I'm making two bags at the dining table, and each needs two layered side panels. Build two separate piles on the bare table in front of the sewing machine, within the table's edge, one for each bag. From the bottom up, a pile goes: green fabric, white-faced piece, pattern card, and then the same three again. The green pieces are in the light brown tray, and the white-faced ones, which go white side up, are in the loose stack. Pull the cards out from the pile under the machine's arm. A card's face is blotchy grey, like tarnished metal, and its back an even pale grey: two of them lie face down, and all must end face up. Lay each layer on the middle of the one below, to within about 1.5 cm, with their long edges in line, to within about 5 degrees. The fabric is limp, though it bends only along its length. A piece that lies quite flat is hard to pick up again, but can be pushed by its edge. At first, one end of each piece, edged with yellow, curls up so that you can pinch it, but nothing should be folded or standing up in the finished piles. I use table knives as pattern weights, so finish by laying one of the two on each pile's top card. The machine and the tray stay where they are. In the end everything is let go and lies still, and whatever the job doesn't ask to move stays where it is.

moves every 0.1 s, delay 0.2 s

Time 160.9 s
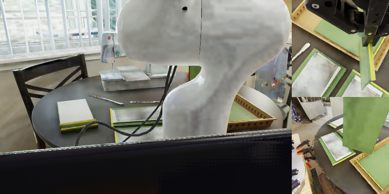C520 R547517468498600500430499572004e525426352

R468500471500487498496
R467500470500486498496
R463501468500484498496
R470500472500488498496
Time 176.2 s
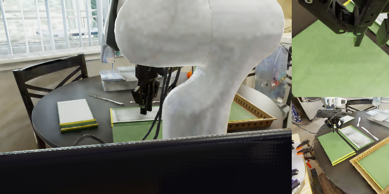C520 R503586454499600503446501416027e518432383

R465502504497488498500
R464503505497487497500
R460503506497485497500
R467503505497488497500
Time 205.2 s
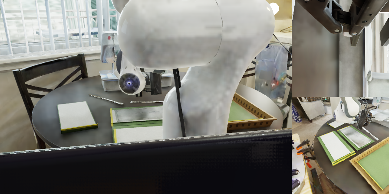C520 R498585544508526596508596473036e499470421

R501500497
R501500497
R501500497
R500500498
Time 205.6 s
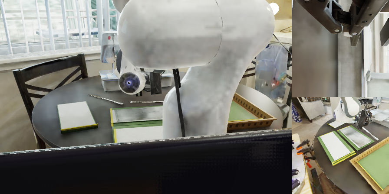C520 R498585544508526596508596473036e499469420

hold
hold
hold
hold
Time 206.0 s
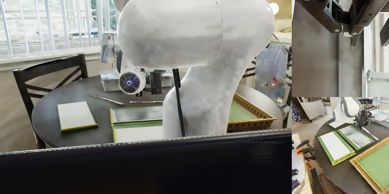C520 R498585544508526596508596473036e499469420

R497503509
R494505519
R492506526
R491510531
R493514529
R496517526
R499517521e494525510
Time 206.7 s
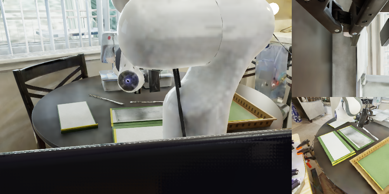C520 R496583548507525597507597475036e499470421

R501515518498502498500e493523508
R501513514498502498464
R500512511498502499464
R499512508498502499467
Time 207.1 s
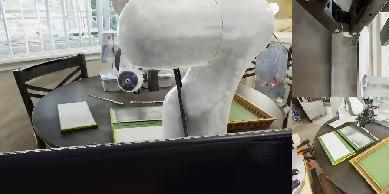C520 R495584552507525597507597475034e498474422

R500512508498502499477
R500511507498502499487
R501511507
R500510506
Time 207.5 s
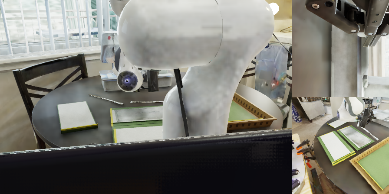C520 R495584553507525597507597475003e497475423

R500509505
R500507503
R501504501
R501502499
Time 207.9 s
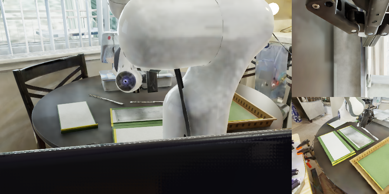C520 R495586554509525596507596474003e497477423

hold
R500481499503500501497
R500462500506500502497
R500442498509500503497
R501425495512500504497
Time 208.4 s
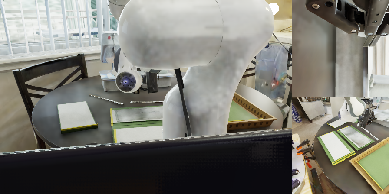C520 R495587555509526596508596474003e497477423

R505434477511499503497
R509451458508499503498
R512467444506499503498
R509476451505499504498
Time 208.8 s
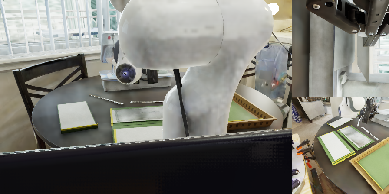C520 R496574556509520598507598480002e497471421

R508479450505498504498e497464472
R508478449505498504498e498465471
R509478444506497504498
R506478453506497504498
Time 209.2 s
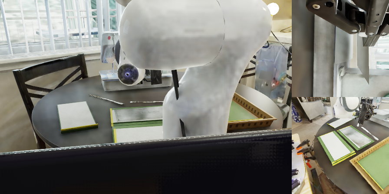C520 R500572544511519598508598480002e497463415

R507478451505497504498
R508477450505498504498
R509477445505498505498
R505477453505497505498
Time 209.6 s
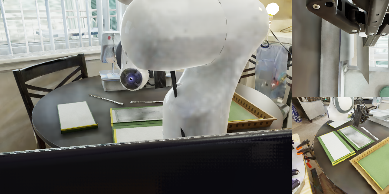C520 R503572533511519598508598480002e496458411

R505477451505497505498
R506477450505497505498e507471471
R508477445505497505498e507471469
R505478454505497505498
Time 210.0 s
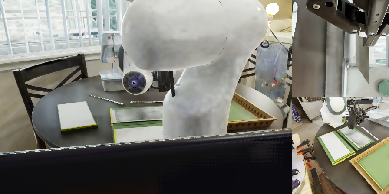C520 R506571522511519598508598480001e497453406

R504478452505497505498
R504478450505497505498
R505478445505498505498
R503478454505498505498
